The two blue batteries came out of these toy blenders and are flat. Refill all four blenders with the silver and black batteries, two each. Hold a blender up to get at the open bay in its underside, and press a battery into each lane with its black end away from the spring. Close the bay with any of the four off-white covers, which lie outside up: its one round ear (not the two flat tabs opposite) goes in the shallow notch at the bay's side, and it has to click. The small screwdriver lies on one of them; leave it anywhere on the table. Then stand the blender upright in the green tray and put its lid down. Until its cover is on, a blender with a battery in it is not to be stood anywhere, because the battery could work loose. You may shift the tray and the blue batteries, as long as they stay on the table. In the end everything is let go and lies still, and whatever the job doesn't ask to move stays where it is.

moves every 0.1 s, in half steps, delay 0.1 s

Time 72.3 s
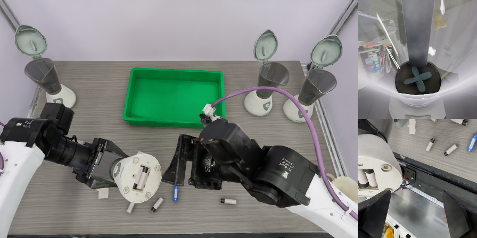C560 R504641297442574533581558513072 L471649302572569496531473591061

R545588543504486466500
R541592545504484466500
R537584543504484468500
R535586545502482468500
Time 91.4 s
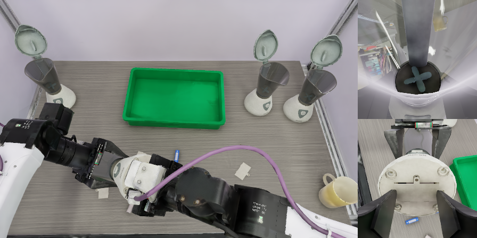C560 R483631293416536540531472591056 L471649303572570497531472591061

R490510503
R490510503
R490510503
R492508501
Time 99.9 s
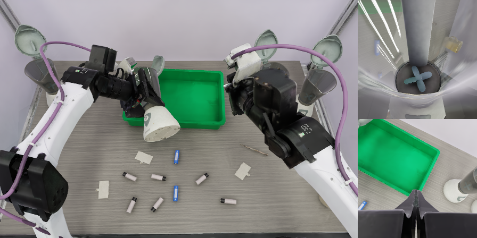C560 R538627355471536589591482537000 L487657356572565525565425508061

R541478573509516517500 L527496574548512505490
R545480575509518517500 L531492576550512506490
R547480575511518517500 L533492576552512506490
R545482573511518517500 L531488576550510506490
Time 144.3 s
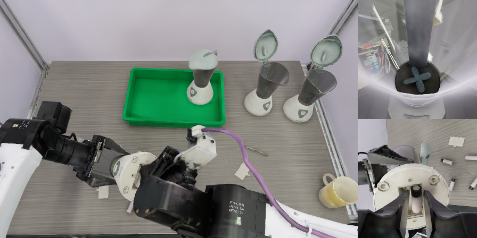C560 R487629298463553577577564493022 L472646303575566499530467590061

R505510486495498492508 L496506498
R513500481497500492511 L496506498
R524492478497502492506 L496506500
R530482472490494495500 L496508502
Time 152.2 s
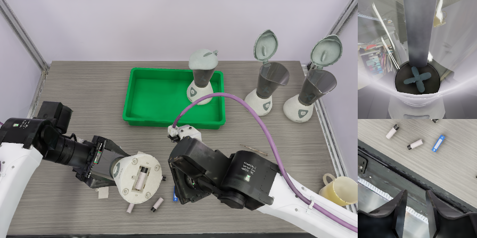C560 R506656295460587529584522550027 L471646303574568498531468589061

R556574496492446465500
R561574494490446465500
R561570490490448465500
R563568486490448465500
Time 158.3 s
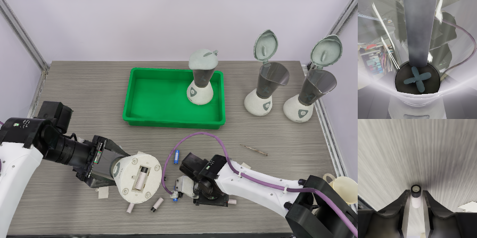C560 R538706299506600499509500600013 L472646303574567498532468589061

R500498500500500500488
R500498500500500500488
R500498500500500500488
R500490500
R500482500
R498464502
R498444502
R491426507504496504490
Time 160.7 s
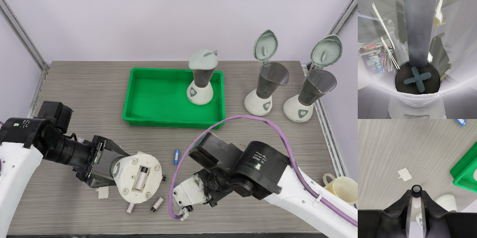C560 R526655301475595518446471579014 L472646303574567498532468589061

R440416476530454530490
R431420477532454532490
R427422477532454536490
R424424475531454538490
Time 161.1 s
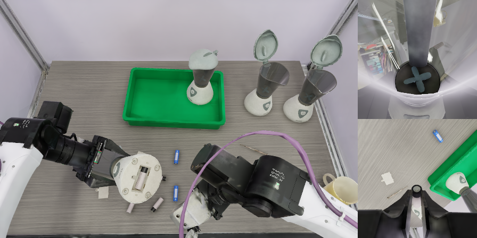C560 R520648297462590521434458562014 L472646303574567498532468589061

R424428473531456538490
R422434466529456538490
R422442462528456536490
R422440462527456538490
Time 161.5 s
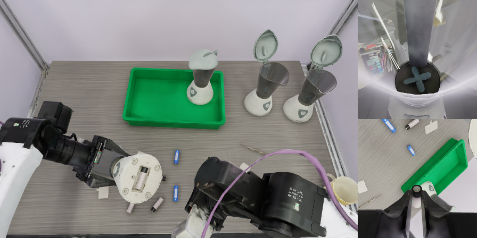C560 R512641292447582522430443542014 L472646303574567498532468589061

R423436460527456540490
R423428456527454542490
R423424452525454544490
R423420452525454546490
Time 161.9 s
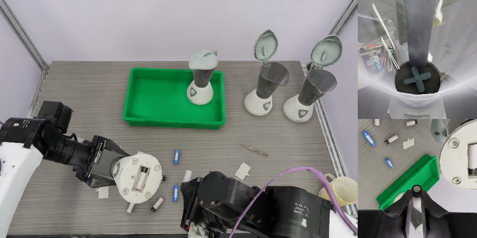C560 R504637287433572518431431522014 L472646303574567498532468589061

R423422452525456546490
R428434465521462540490
R436446475518470535490
R445456484514478529490
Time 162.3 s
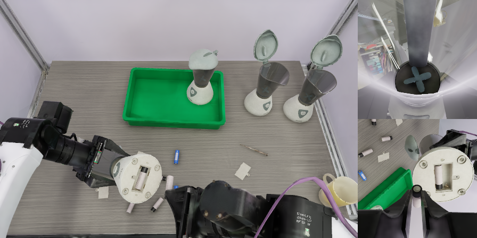C560 R496632282422562511438422505014 L472646303574567498532468589061

R451464489510482525490
R455464491508486523490
R457468491508486523490
R456474493507488521490
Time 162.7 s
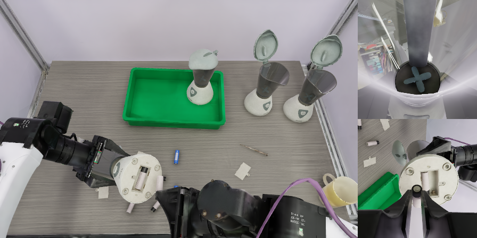C560 R492630282419557509442418499014 L472646303574567498532468589061

R460478493507488519490
R466474494505490516490
R472474494505492514490
R478472494503494514490
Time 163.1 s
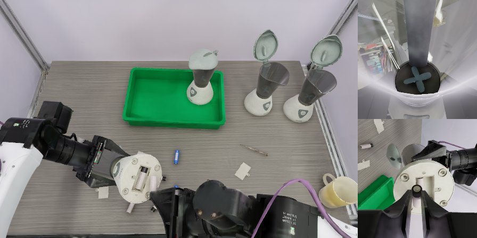C560 R489631281417556507444417496014 L472646303574567498532468589061

R480474495503494512490
R480474495503494512490
R480474495503494512490
R482476497501496512490
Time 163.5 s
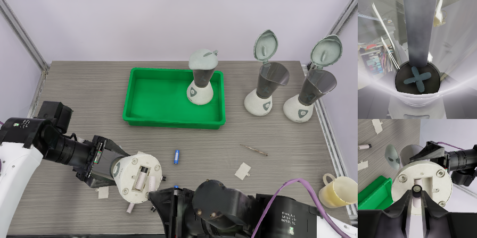C560 R488630281416554507445416495014 L472646303574567498532468589061

R488480497501498510490
R494484498502498506490
R498492498
R500496498
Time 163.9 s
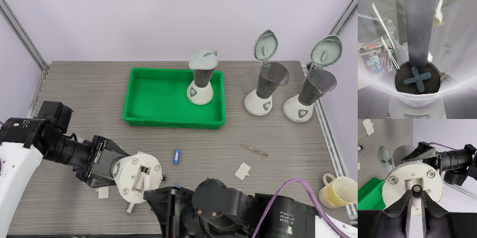C560 R487628281414551506449414494014 L472646303574567498532468589061

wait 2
R498500498500502502490
R492502497500504504490
R490504501
R489510507
R489520515498508498490
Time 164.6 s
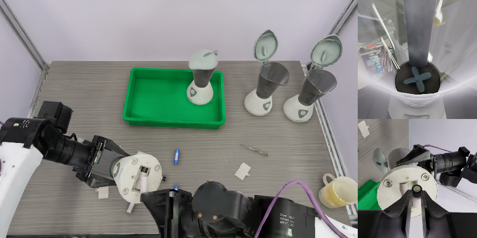C560 R485626280412548505452413492014 L472646303574567498532468589061

R489530519498508496490
R487530519498508496490
R489524519498508496490
R489506517500506498490
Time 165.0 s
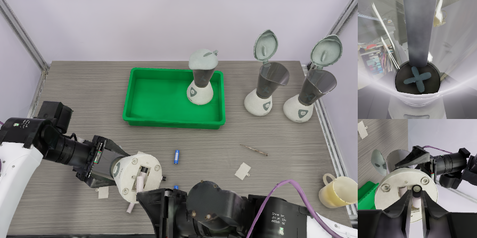C560 R483628280413548505451413492014 L472646303574567498532468589061

R489492515500506500490
R487484515502506502490
R485478515502504504490
R483478515504504506490
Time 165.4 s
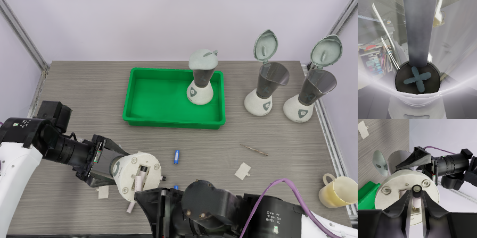C560 R482628281413549505450414492014 L471646304574567499531467589061

R483482517504502506490 L500500496
R486488521504502506490 L500500496
R486496523502502506490 L500500496
R488498525 L500500496
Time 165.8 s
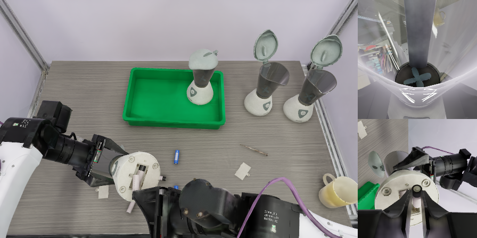C560 R481628281413549505451413492014 L471647304574567499531467589061

R492502531 L500500496
R499498546506508502490 L500500496
R502496558508512501490 L500500496
R508488563512516501490
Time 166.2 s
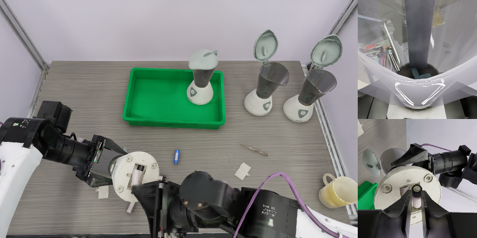C560 R481628285412548507452413492014 L471646303574567498531468589061

R512482561514518501490
R512478557514518503490
R514476561516524503490
R515476567518530503490
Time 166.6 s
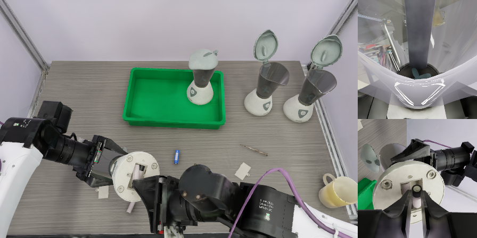C560 R481628287413548507451413490014 L471646303574567499531468590061

R515482565522538504490
R513488567526544504490
R513494567528546506490
R513500569526546506490 L498502498
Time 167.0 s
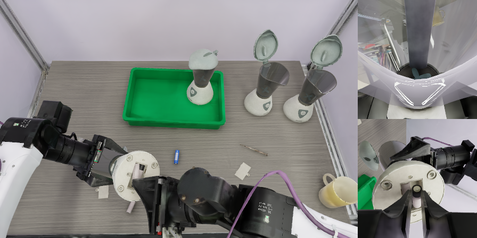C560 R480628287413548513451414488014 L471646304574567499530468590061

R515498567522542506490 L498502496
R518500563520540503490 L500502494
R518506559518538503490 L502502494
R516510557516538503490 L502502494
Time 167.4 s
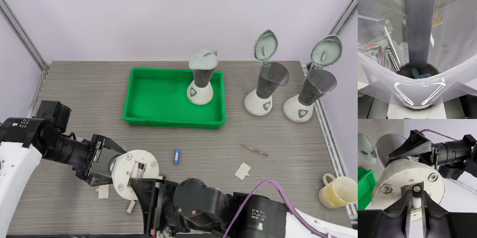C560 R479629288413545520452414486014 L471646304574567499530467590061

R518508555514534503490 L502502494
R520506554512532501490 L503502492
R522504554510530501490 L503500492
R522504554508528501490 L503500490
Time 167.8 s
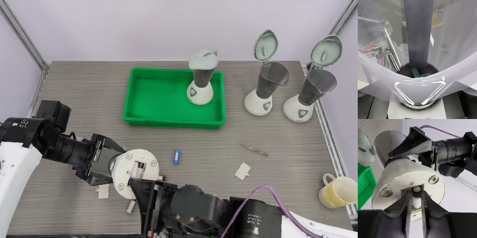C560 R478630289413544524452414485014 L471646304574567500530467589061

R522504552508528501490 L503500490
R522504552508528501490 L503500490
R522504552508528501490 L503500490
R522504552508528501490 L503500490
R522504552508528501490 L503500490
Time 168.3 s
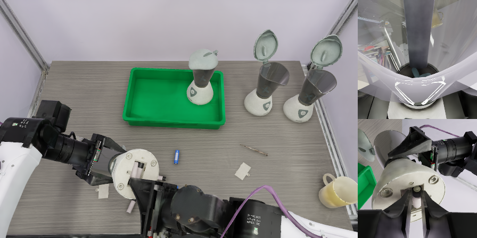C560 R478630289413543524452413485014 L471646305574567500530467589061

R518512533504524498490 L503500488
R513520517502520498490 L503500488
R510522505500518496490 L503500488
R508522497500516496490 L503500490
R512522503498514496514 L502500494
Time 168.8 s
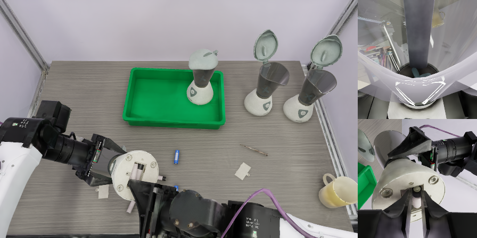C560 R478630287414543526452413485014 L471647303574567499532466589061

R511522509500514496508
R511522513500510496507
R513526515499512492500 L502498502
R513526515499510492500 L502498504
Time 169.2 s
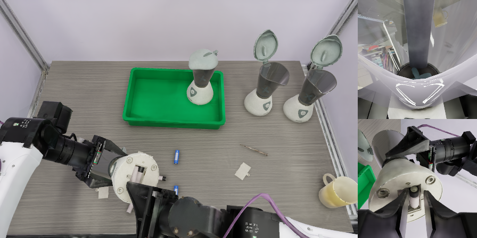C560 R478630286413542527453413486022 L471647303574568498533467588061

R513526515498510494500 L502498504
R513526513498510494500
R516514505496506494508
R518500495494502494508 L502496500
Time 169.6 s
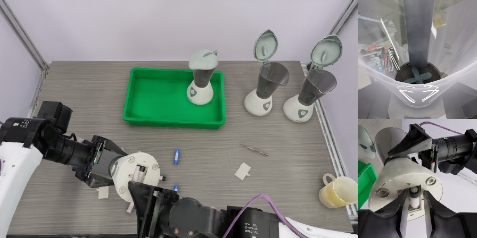C560 R479631287415543530452413487022 L471647303573568498532468589061

R523486486494500494511
R530476478494498494506
R538466479494498494505
R541454481
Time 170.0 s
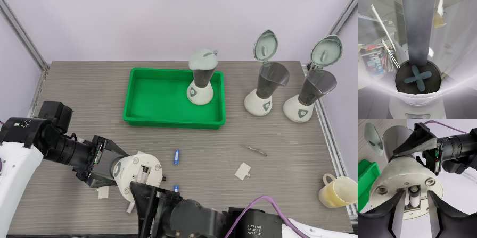C560 R481632286417547530449415489033 L471647303574568498532468589060

R535440490498496500500
R526436498 L498502504
R514440499498496500493 L498504504
R508452497498496498493 L498506504
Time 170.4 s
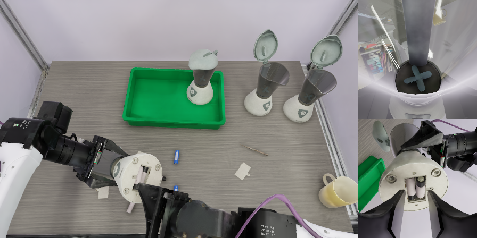C560 R485629286418550530446417490032 L472646302575567498532467589060

R502464496498496494476 L498506504
R494478498497496490481 L498506504
R488488501497498488487 L498506504
R486488505497498490500 L498506504
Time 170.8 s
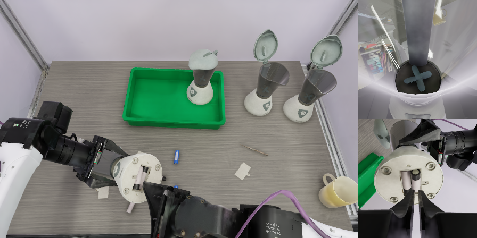C560 R485628286422555529441420491007 L472646302575567498532467589060

R492484503498498494500 L498506502
R492482505 L498506502
R492478505 L498506502
R487476507 L498504502
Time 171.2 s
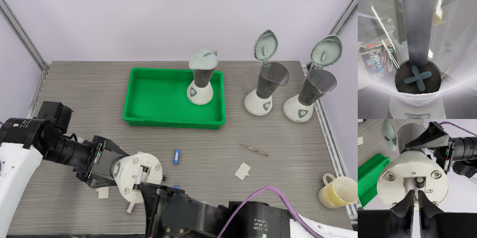C560 R484630287425559529437423492007 L472646302575567498532467589060

R485476507500498506500 L498504500
R484474505500496506500 L500504500
R484470503499496508500 L500504500
R486466501499496508500 L500504500
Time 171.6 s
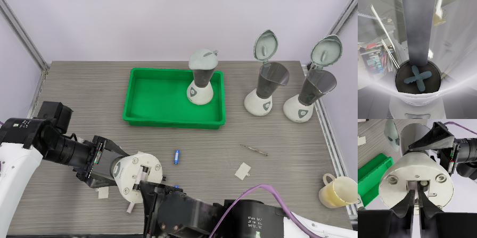C560 R483632288426561530435424493007 L472646303574567498532467589060

R488464499499494510500
R488464499501494510500
R488464499501494510500
R488462499501494510500
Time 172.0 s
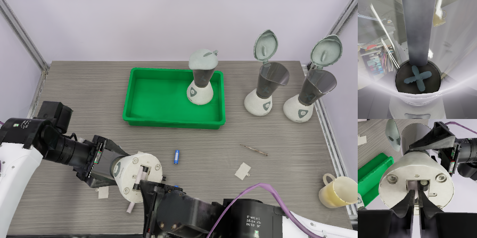C560 R483632288427561530435424494007 L472646303574567498532467589060

R488464497501494510500
R490474495501494508500
R494488496
R496496496
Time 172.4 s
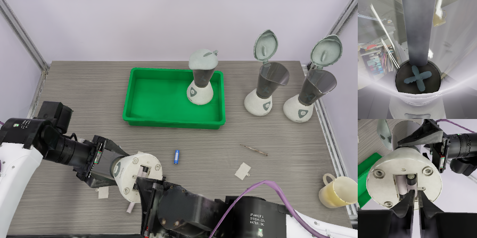C560 R482628288424558529438422492007 L472646303574567498532467589060

hold
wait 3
R504504498
R508506499
R510510497
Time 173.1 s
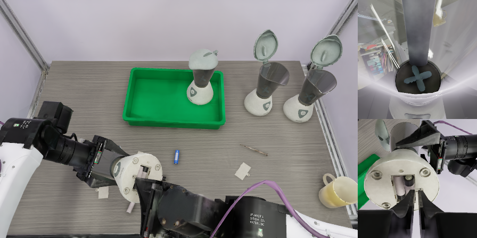C560 R481627288423557528439421492007 L472646303574567498532467589060

R514514495
R514518495
R512522499
R510520501
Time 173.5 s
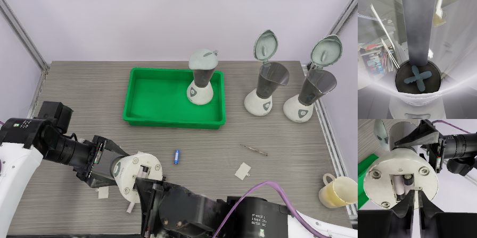C560 R482627288422556528440421491007 L472646303574567498532467589060

R508520501
R508520499
R508520499
R508520497
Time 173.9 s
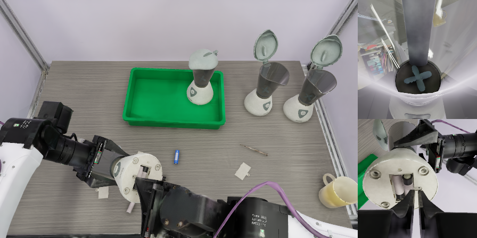C560 R481627288422556528440420491007 L472646303574567498532467589060

R510520497
R508518499
R508510501
R506502500
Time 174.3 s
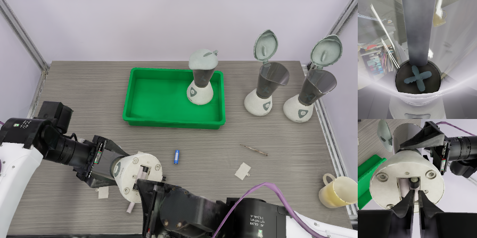C560 R482630288423557528438422492007 L472646303574567498532467589060

hold
hold
hold
hold
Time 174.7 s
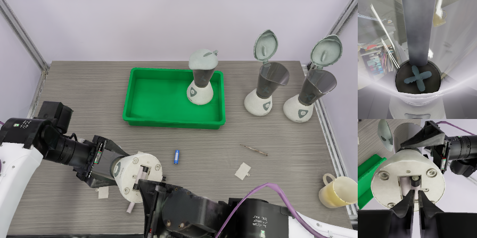C560 R483629288423557528439421492007 L472646303574567498532467589060

hold
R498506500
R498508500
R496510502
R494508502
R492508501498500498500
R490510501
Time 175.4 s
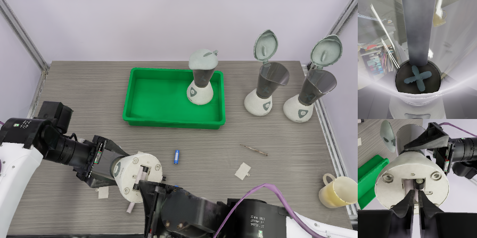C560 R483631288423558528438422492007 L472646303574567498532467589060

R488512503
R484516503498500496500
R480522503498500494500
R478526504499500492500
R480522503498500494500
R478520504498500494500 L502496500
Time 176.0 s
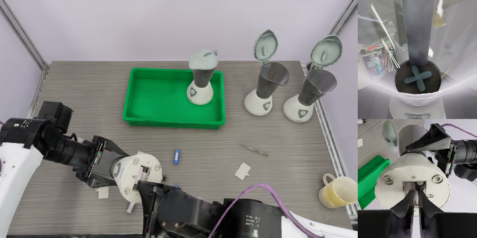C560 R482633288425559528436423492007 L471647303573569498532468589060

R476522502498500494500 L502492500
R476522502498500494500 L504492500
R476520502498500494500 L504492500
R480516503 L506490498
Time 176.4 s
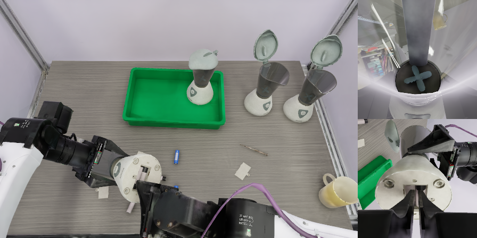C560 R481634289426560529435424492007 L471648303572569498532468589060

R482514503 L504490498
R482514501 L504490498
R482514501 L504490498
R482514501 L504490496
R482514501 L504490496
R482512501 L506490496
R484512499496498496500 L506490494
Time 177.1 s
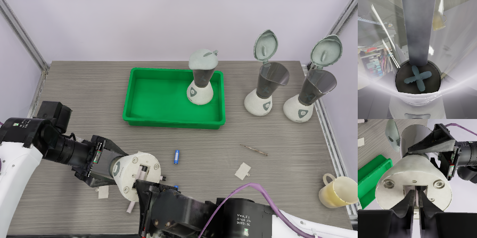C560 R480635289426560530435424492007 L470648304572569499532468589060

R484512499496498496500 L506490494
R484512497 L506490494
R484512497 L506490494
R484512497 L506490494
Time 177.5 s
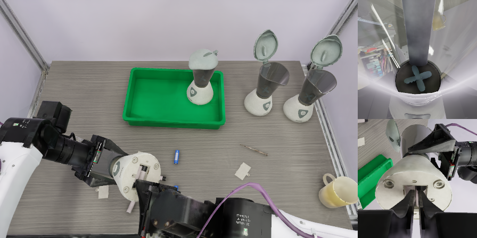C560 R480635289426561530435425492007 L470648304572569499532468589060

R497504490 L506490494
R511494483 L506490494
R530480472 L506490494
R547466461 L506490494
R561462464494502498500 L506492494
R568456477492510499500
R578472509484526499540 L494508504503498508490
